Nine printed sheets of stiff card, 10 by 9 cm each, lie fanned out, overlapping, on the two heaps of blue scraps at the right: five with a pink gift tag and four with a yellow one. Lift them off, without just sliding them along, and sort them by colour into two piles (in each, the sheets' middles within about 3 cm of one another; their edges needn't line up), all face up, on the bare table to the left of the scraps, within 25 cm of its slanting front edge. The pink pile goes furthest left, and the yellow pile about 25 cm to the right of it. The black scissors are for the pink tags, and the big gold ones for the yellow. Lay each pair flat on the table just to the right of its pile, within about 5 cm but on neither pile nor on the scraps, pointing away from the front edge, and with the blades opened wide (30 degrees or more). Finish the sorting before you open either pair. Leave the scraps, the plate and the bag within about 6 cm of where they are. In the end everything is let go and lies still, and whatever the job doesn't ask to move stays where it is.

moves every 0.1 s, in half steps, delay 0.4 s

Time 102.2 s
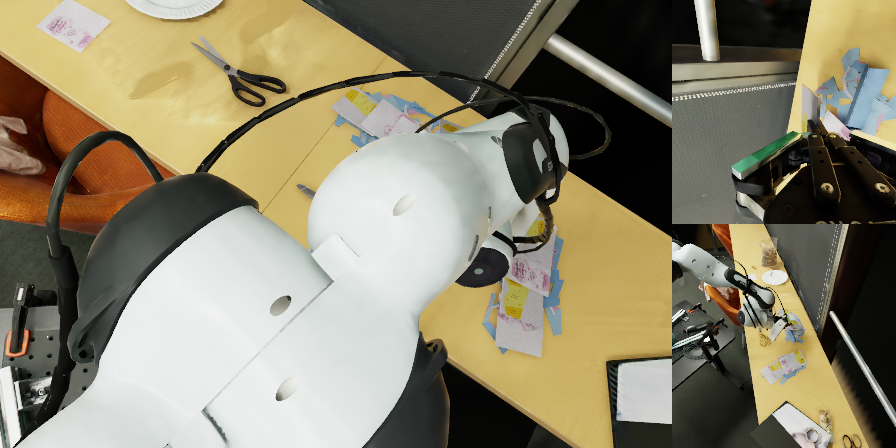C568 R587685359525558578481582445003e505573259

R397506516503470503497
R396498512503470503497
R394492510503470500497
R393488509503470500497
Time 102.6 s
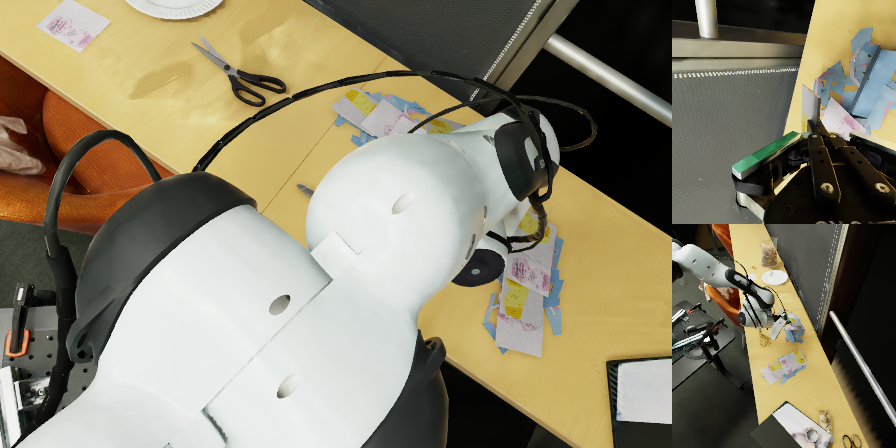C568 R578687363516556581488583445003e505573260

R394488507503470500497
R394488507501470501497
R394490507501468501497
R394492507501470501497
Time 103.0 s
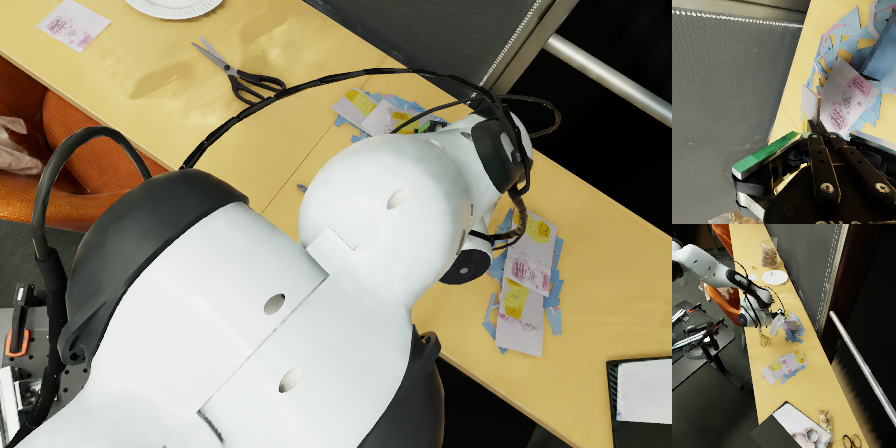C568 R566689367504554584495584446003e504572260

R394492510503470500497
R394494510503470500497
R396494509503470500497
R396494509501470501497
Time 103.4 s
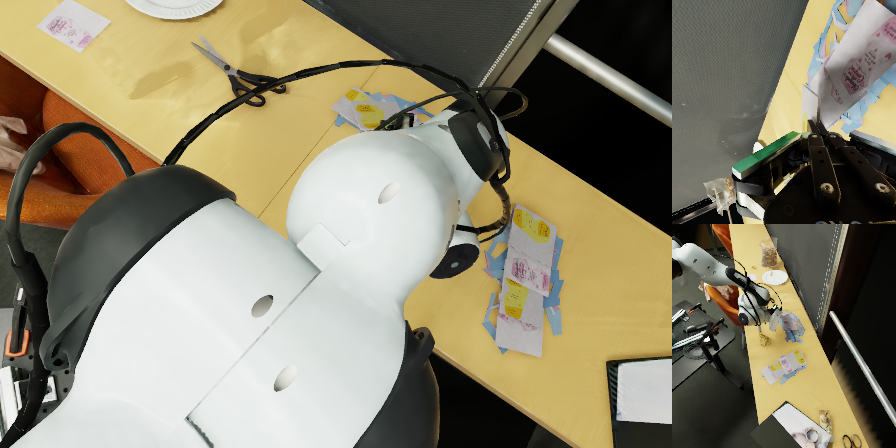C568 R549689370487552584504585448003e502571260

R397494510501470501497
R398494512501470499497
R400496513501470499497
R400500513501470499497
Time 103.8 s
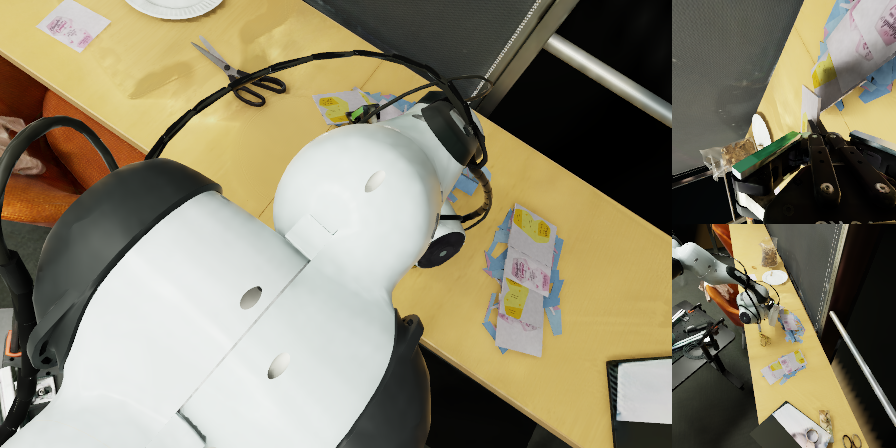C568 R534690374473549583512587452003e501570261

R400502513503470500497
R401506514503470500497
R403510516503470500497
R404514517501470501497
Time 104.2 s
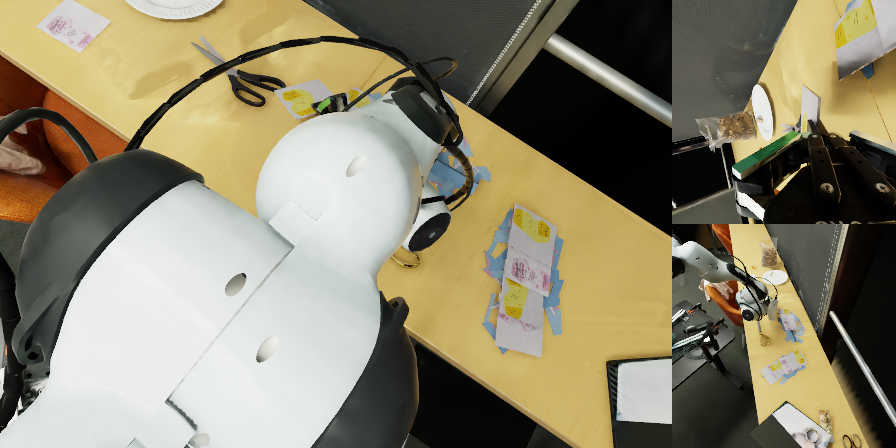C568 R519689377460548578519588456003e499570262

R406516521503470500497
R409516527503470500497
R412516530503470500497
R412518532504468501497
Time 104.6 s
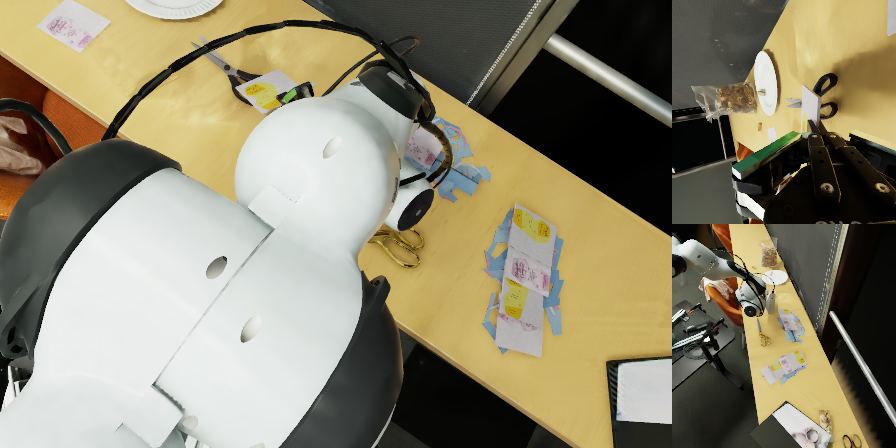C568 R506689378449546572525589461003e497571264

R412522532504466501497
R418524532504468501497
R423534532501478501497
R429544532500488500497
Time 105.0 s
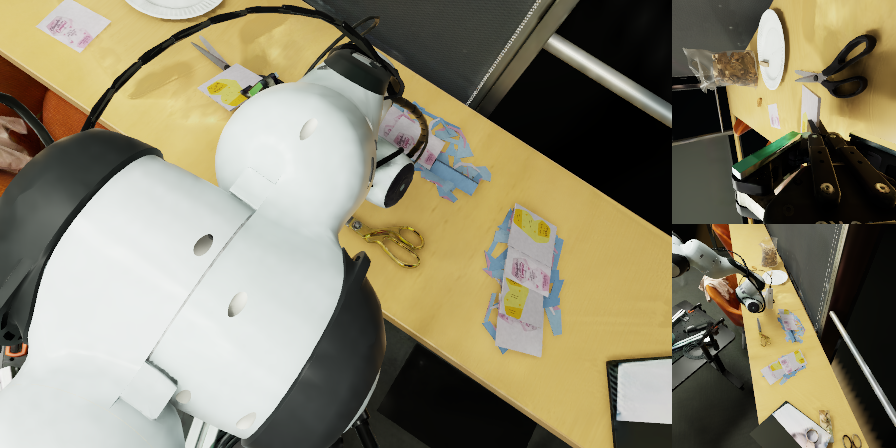C568 R491689380437544564531590468003e495573267

R437558529
R447570524
R471566522
R489556523
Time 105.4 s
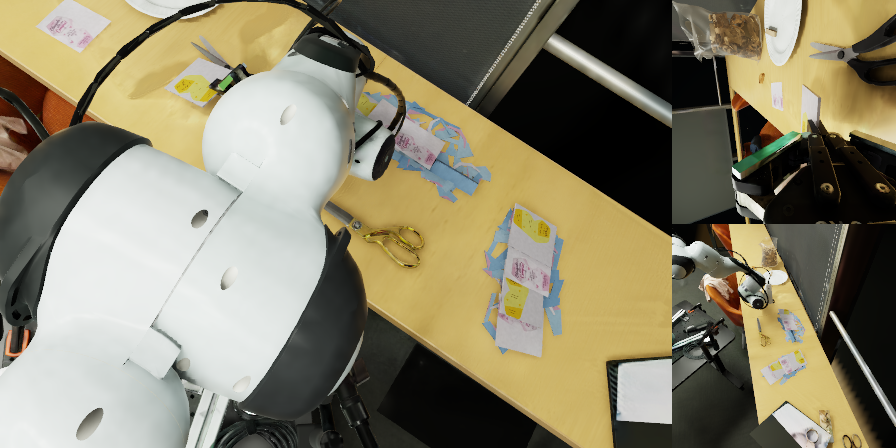C568 R478692383427542554535591475003e493578272

R504540523500506500497
R508526521501506499497
R508516521501506499526
R505510518500506497526
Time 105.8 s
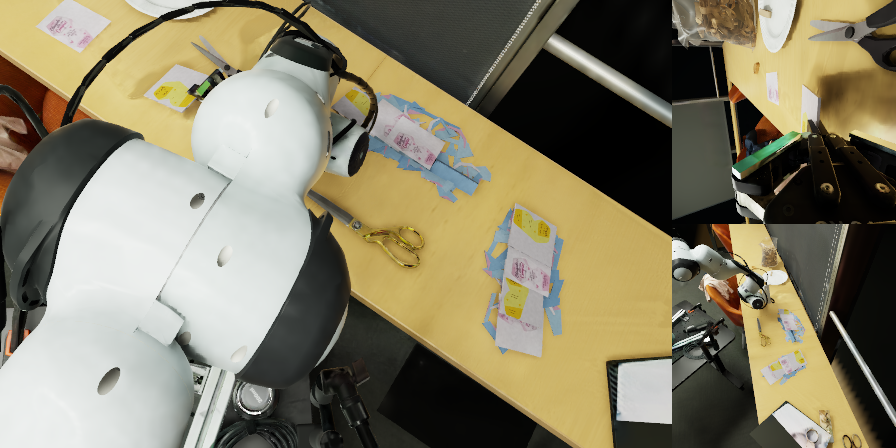C568 R469699384425542551535591476003e492583275

R506508517500506497526
R505508515499506499513
R503510514499506499500
R502510513
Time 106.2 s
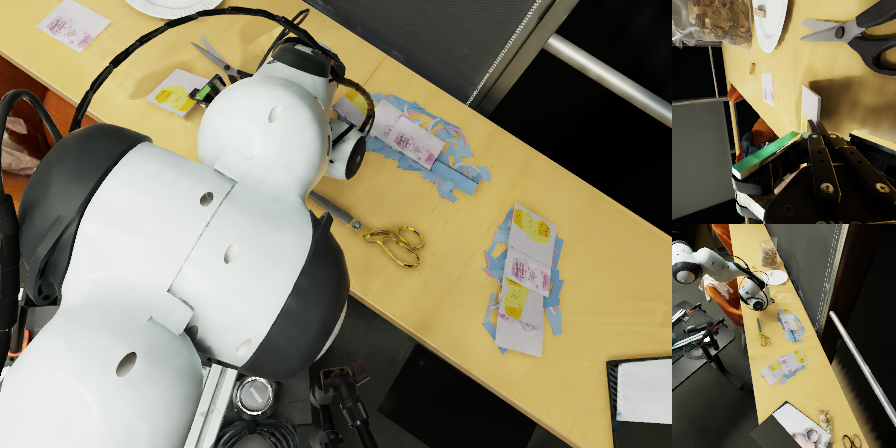C568 R469702384425542551535591476010e492586276

R500508511
R499506507
R499504504
hold
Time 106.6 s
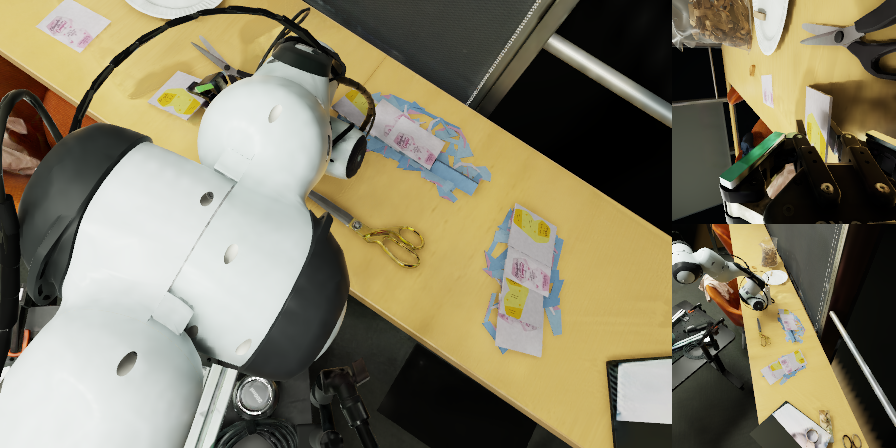C568 R470703385426543552535590476029e492586277

hold
R514496491
R526496484
R537496475
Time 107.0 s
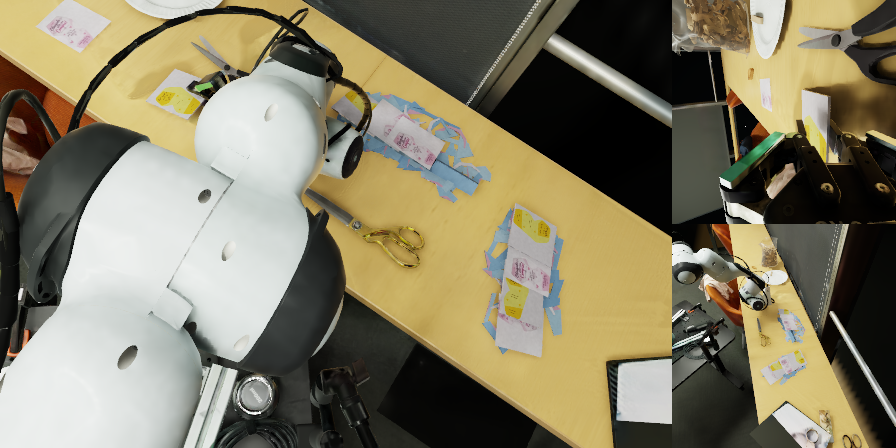C568 R469704387426543552535590475029e492587277

R544492468
R539472465
R531452461
R523430461501494501500
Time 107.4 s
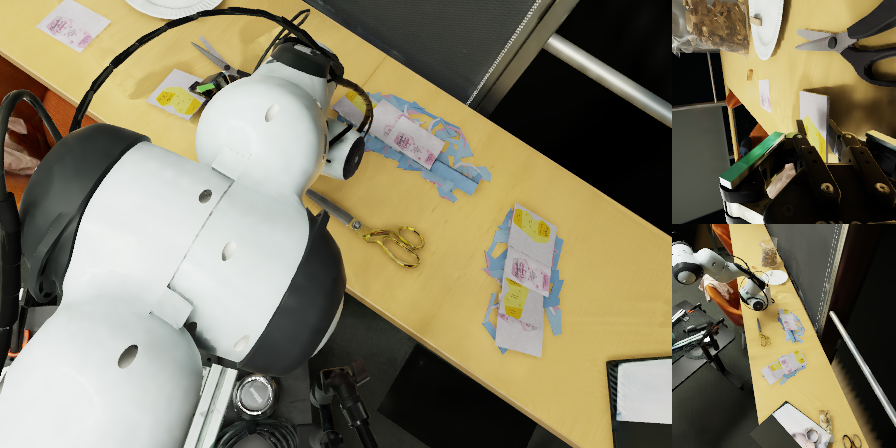C568 R472704386427544553535590475029e492587277

R516412460500492500500
R504424457499492499500
R497444456497492500500
R492466456494492500500
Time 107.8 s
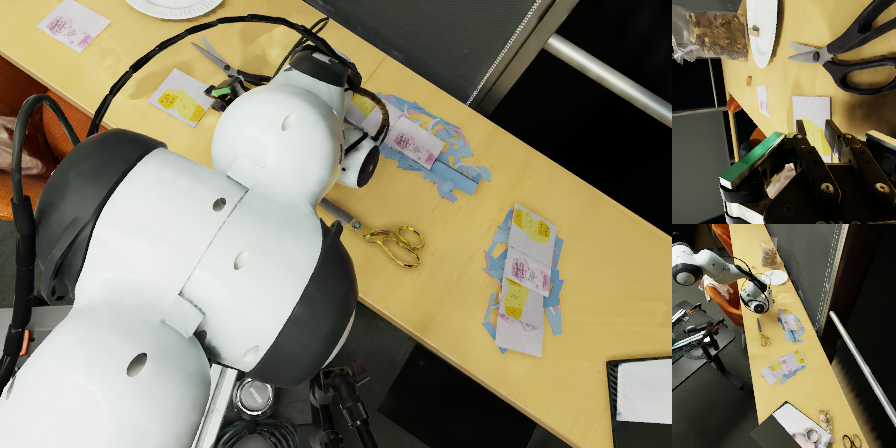C568 R478703385428542555534591475029e494585275

R490480458494492503500
R492486459494492503500
R493486463496492502500
R496484469496494502500
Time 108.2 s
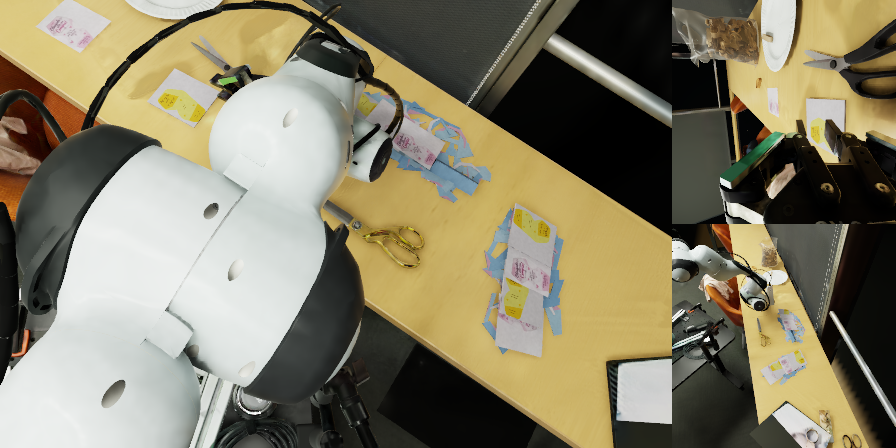C568 R480695385429542556535591476029e494581273

R499484480
R500488489
R498494496
hold
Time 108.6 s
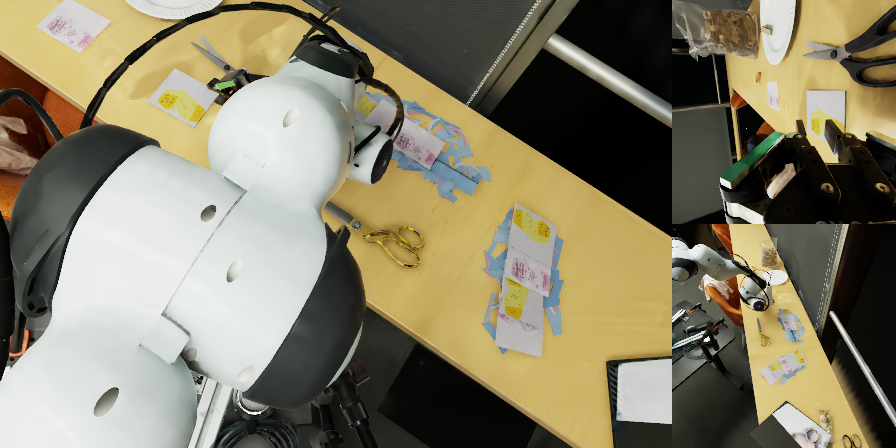C568 R479695382427542554535591476029e494580272

R497506503
R499506504
R500506506
R500506506
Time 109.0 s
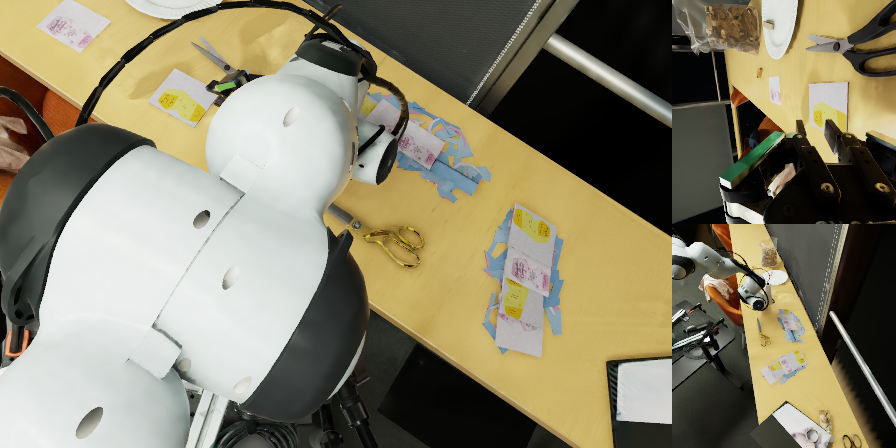C568 R479692380426543552535590475029e494577271

R500506506
R500506506
R500506506
R500506506
R507504510501504499500e500504503
R527502518504512498500e503504500
R560500526506526497500e510502495
R602496538508542497500e515500490
R643494538510556495500e521496484
R676492529511566494500e526492478
R704492514507576493500e529488472
R719496492504582493500e530484468
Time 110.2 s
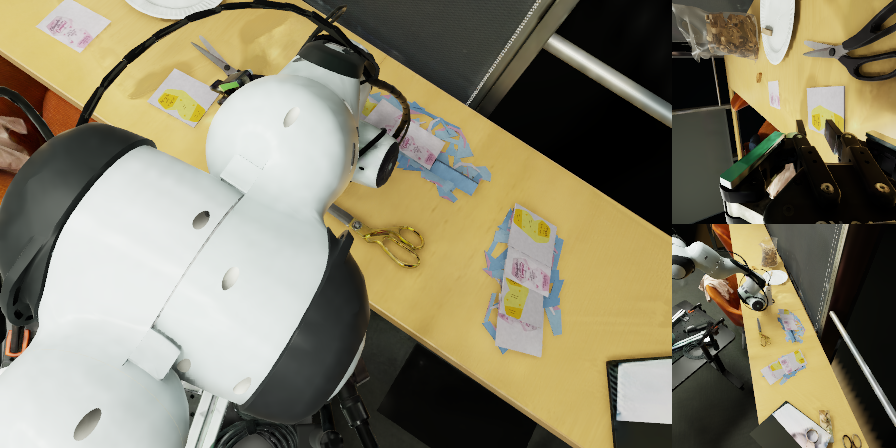C568 R482692381429543556534590473029e494577271

R725500465498586493500e530482465
R722504437494586495500e527478462
R708508410489584498500e524474460
R686512387483582501500e521470460
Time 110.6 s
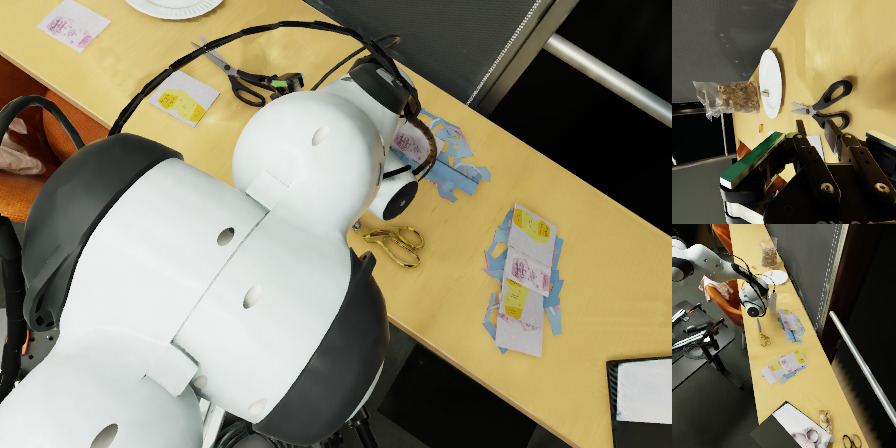C568 R512693386458542580523591465029e498577268

R660514373480576503500e517466458
R630512370480568506500e513466460
R599510374482560508500e510466463
R573508387483550509500e506468467
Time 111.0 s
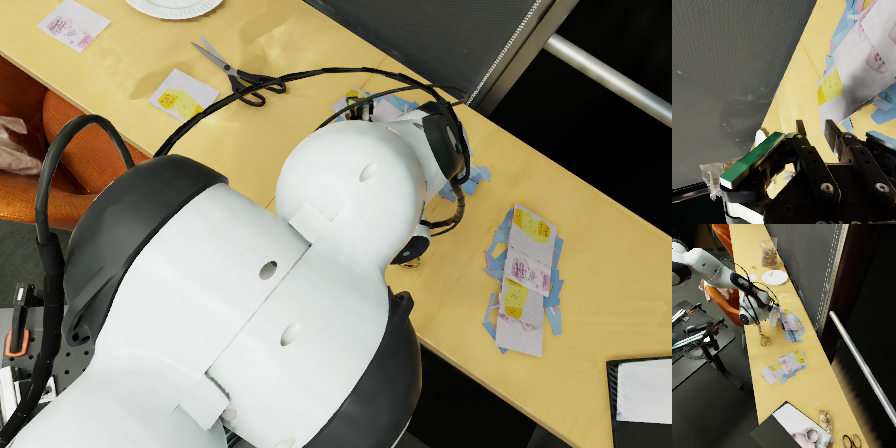C568 R543695379492545589509589456029e503577264

R548504405486540509500e503472473
R526498431489528506500e498474479
R508492453493516502500e495476485
R498490470494508500500
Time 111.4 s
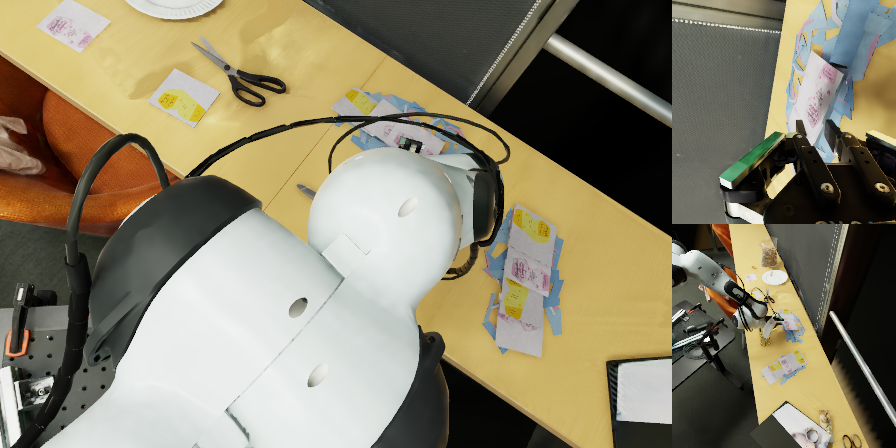C568 R565700362521553582488585449029e506575260

R494488478496504499500
R495486479
R494486480
R494486480
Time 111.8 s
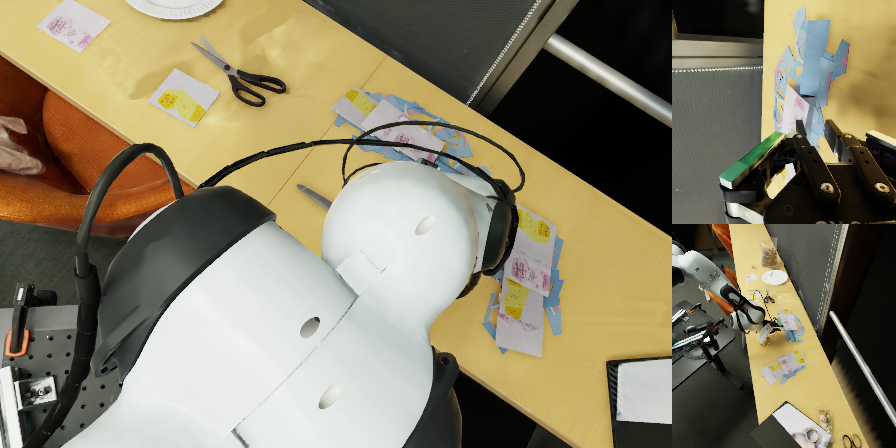C568 R570702354530557577478582448029e508574258

R495486482
R495488487
R498492493
hold
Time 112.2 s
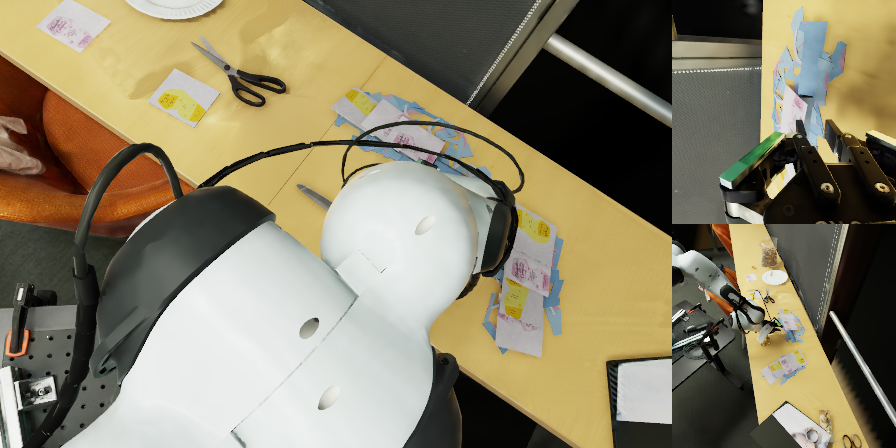C568 R570701353530557576478582447029e507573257

hold
R500506503
R502506504
R502506504
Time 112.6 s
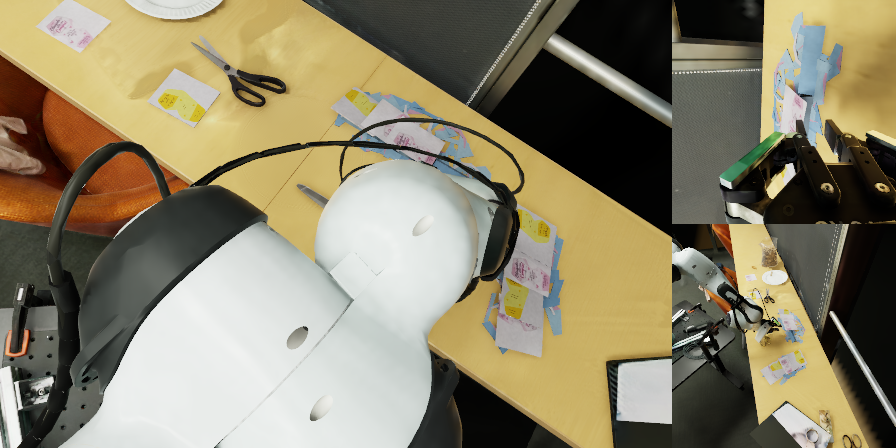C568 R569699351531558575478582446029e506571256

R502506504
R502506504
R502506504
R502506504
R503506503
R506516511
R509524517
R512532525
R515538531
R518530536
R520522540
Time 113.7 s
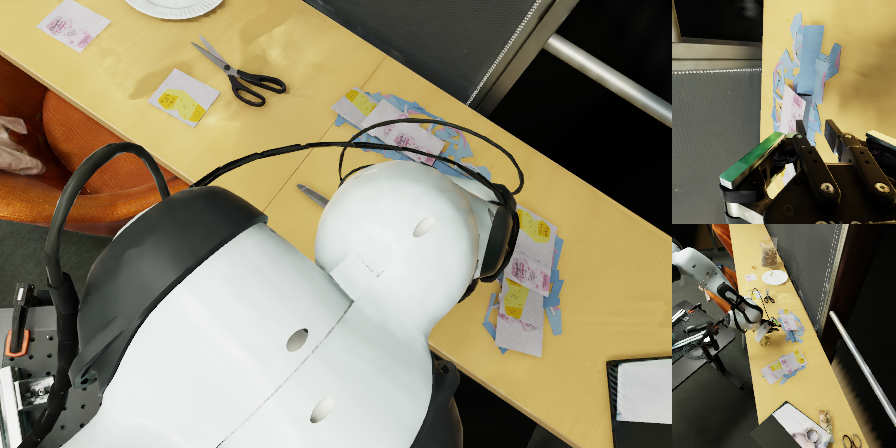C568 R569700351531558575478581446029e507572257

R520514546
R518510545
R512508536
R511506532
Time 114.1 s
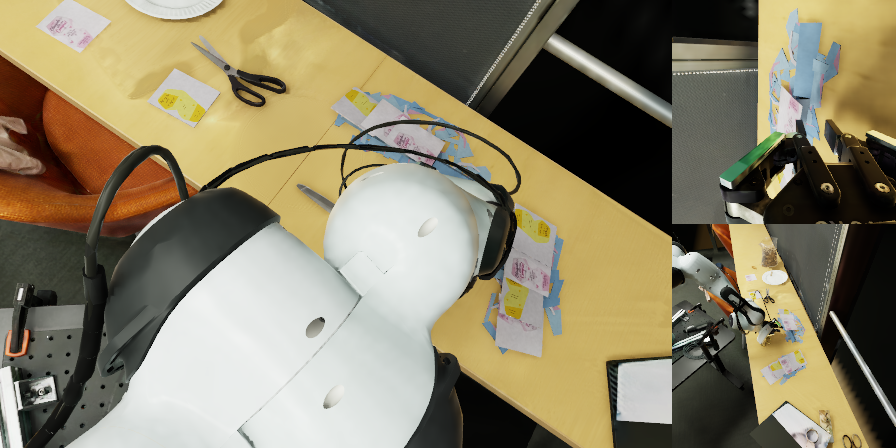C568 R571704354531557576478582447029e508576258

R509506528
R509506528
R509506528
R506508525
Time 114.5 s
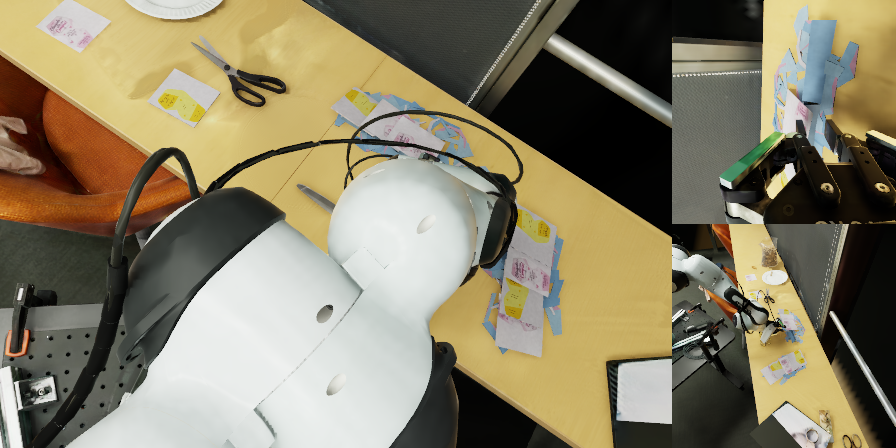C568 R573704359532557576478582448029e509579260

R506508525
R505508527
R505508524
R501506520
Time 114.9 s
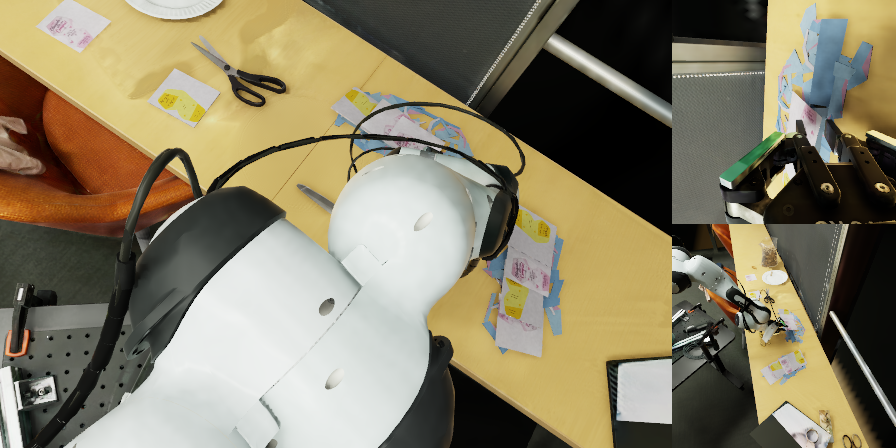C568 R574704361532557576479582448029e510581261

R500506514
R498506511
R499506510
R497506509
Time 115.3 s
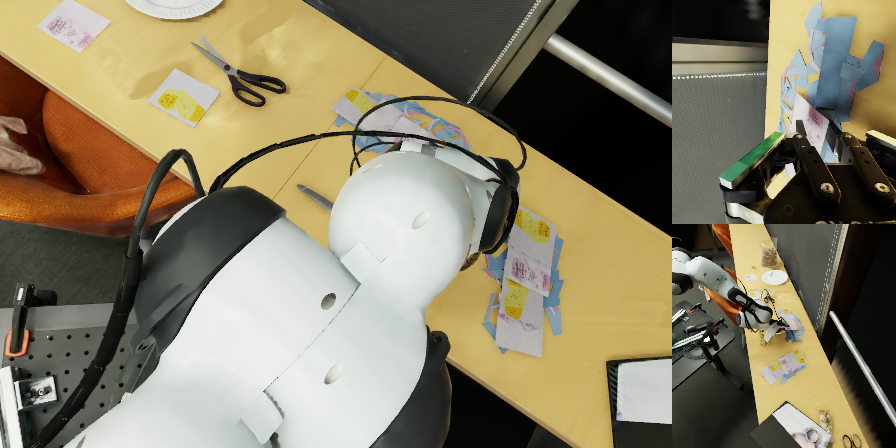C568 R576704364533557576478582448029e510583262

R497504509
R499504507
hold
R504502498
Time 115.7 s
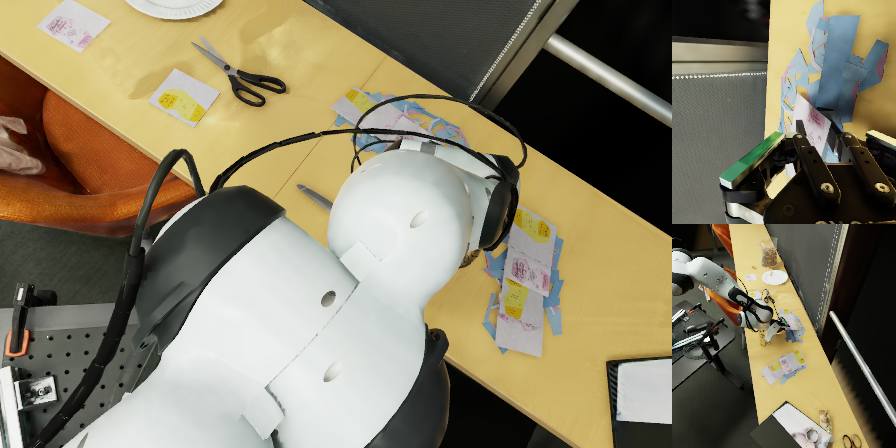C568 R575705364532557576478582447029e510584263

R504502496
R503500497
hold
hold
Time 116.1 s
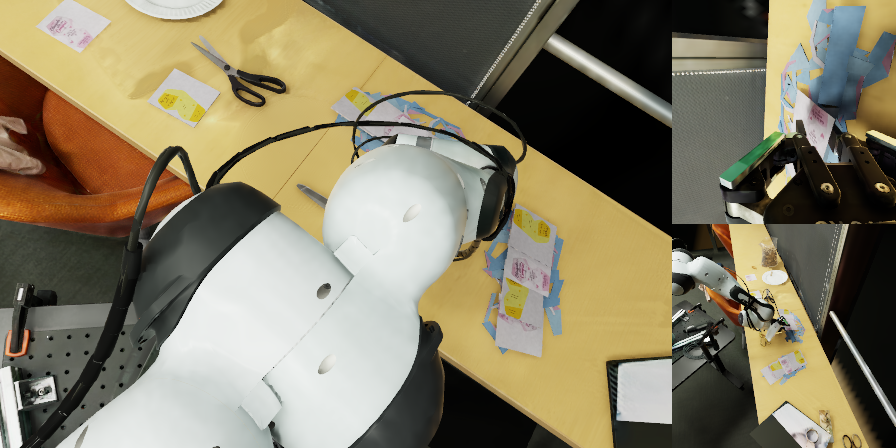C568 R575705366531558575478582446029e509585264

hold
R499494501500500500471
R499490501500500500471
R503466506500500500472
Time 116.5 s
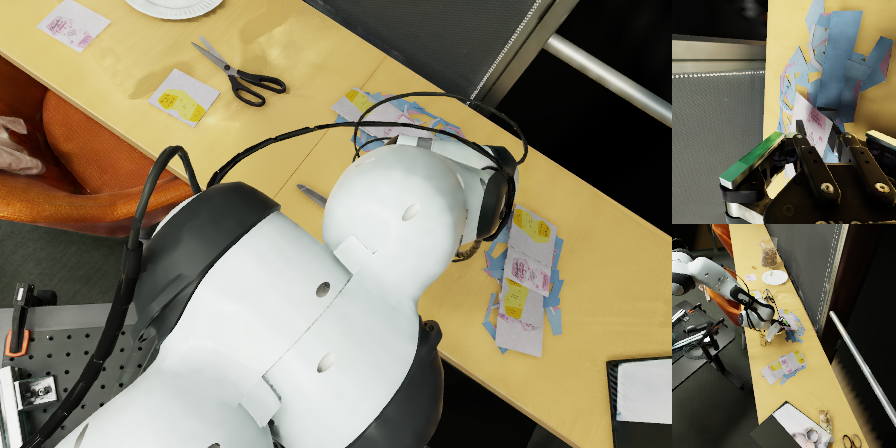C568 R576706365531558575478581446029e509585264

R507444507500500500489
R500428500497500500495
R491420489
R490404490
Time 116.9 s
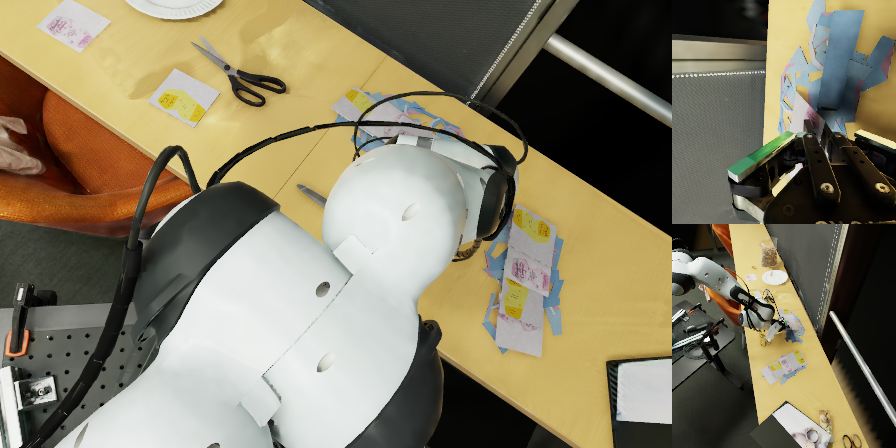C568 R576704366532557576478582448005e509584264

R488392489
R487416485
R485446481
R484474479
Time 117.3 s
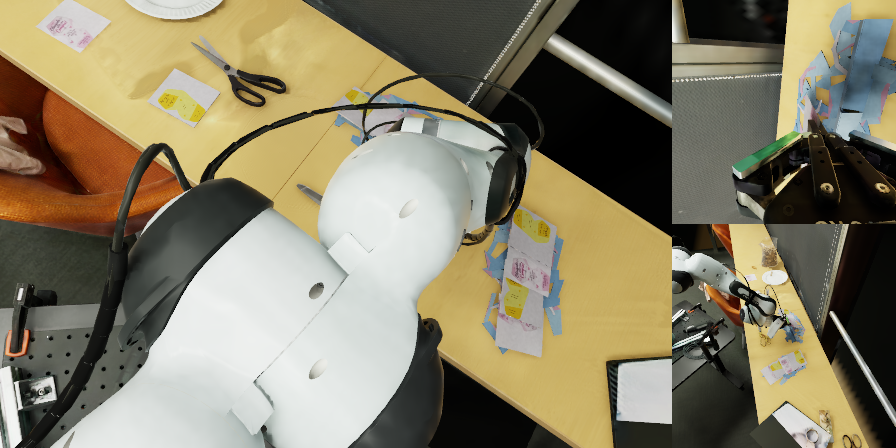C568 R578695368532558575478582447002e508581263

R482490481
R483494484
R484490485
R488486489
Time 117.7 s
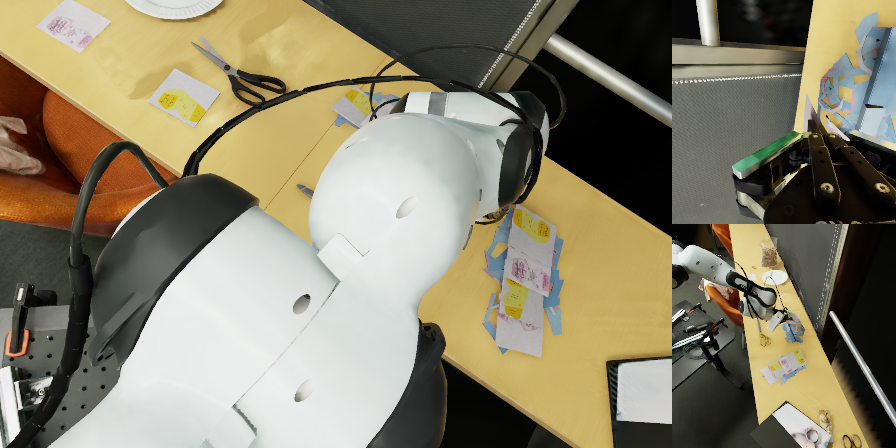C568 R579685369533558575478582447002e506576261

R493484490
R496488496
R496494499
hold
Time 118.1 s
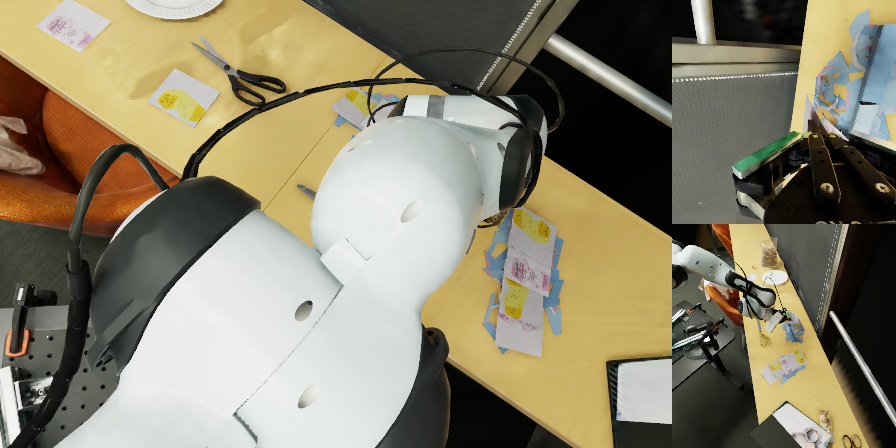C568 R577686367532559575477581446002e506575260

R499504504
R502504504
R504504504
R506504503
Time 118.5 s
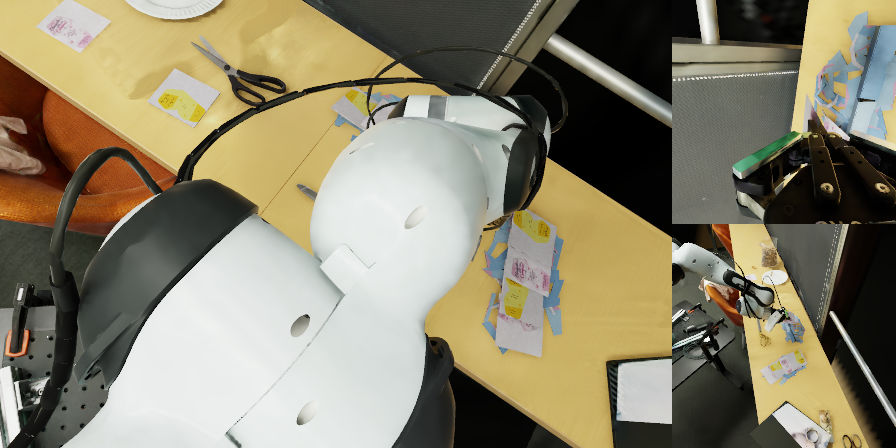C568 R576684366532558575477581446002e506573258

R506504503
R506504503
R506504503
R506504503
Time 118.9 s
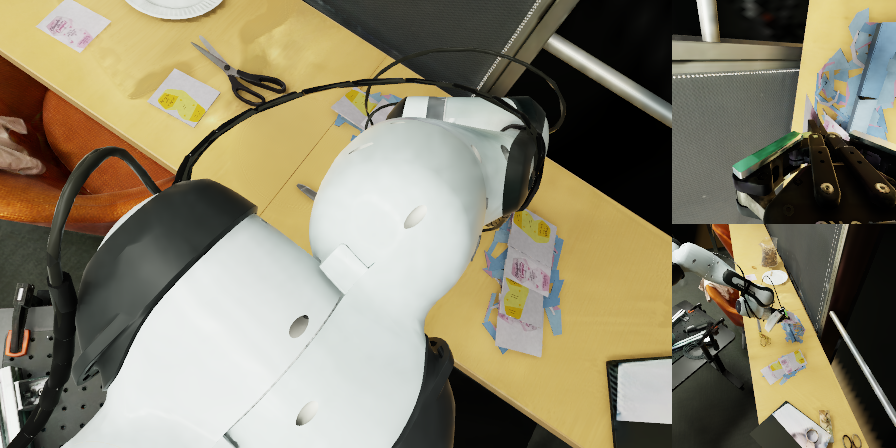C568 R576684366531558575478581447002e506573258

R500504511501498501498e502508504
R480504536503492500498e499514513
R450504574507482498498e494522524
R407506616508470500498e486534541
R363510657511458500498e475546559
R320512685513448501498e464558570
R280514699514440502498e454568581
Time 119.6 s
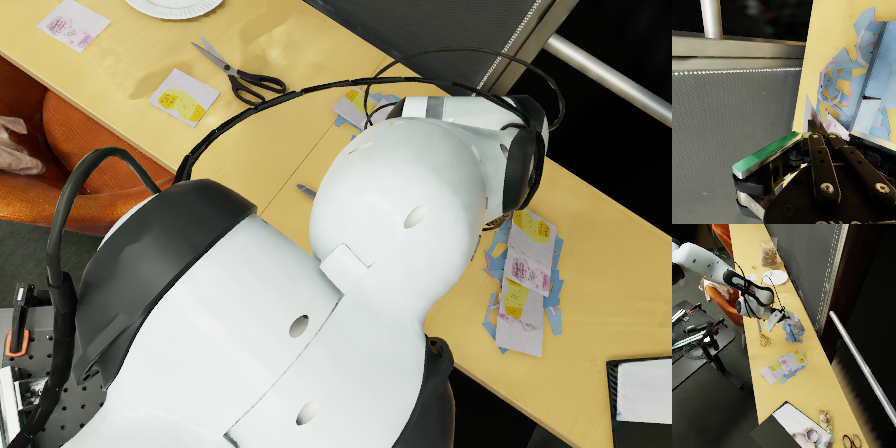C568 R575683368530557577480582447002e506573259

R339516642509458503498e465556560
R319518637507456504498e461562562
R286516637509448505498e454566561
R230514644512436508498e443576567
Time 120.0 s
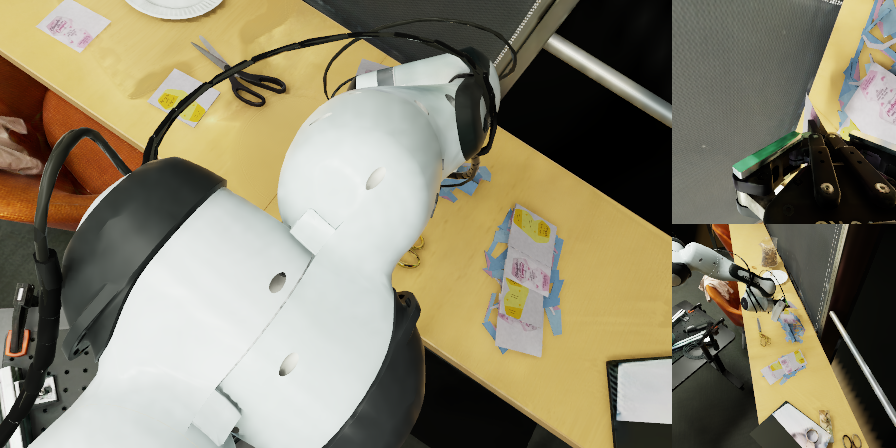C568 R549683393507550586497587450002e501578266

R294516605507454507498e452564554
R272522593503452506498e444568554
R252524577503448506498e438572551
R215524567502438507498e428578550
